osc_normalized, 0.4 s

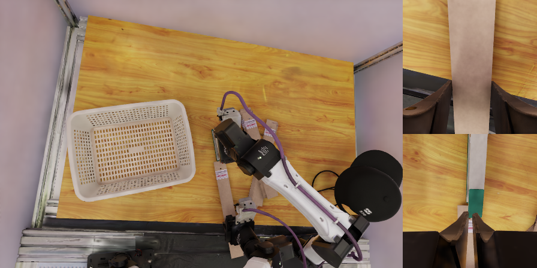R 343 -21 85, 27 6 -96, 19 -98 0, 4. L 101 -57 29, 46 11 -88, 14 -99 -5, 43. Camera 302 198 827, 13 -19 -97, -2 -98 19

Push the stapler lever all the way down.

[0.033, 0.003, -0.004, -0.003, -0.003, -0.003, 0.90, 0.016, 0.007, -0.010, 0.004, 0.001, 0.001, 0.99]
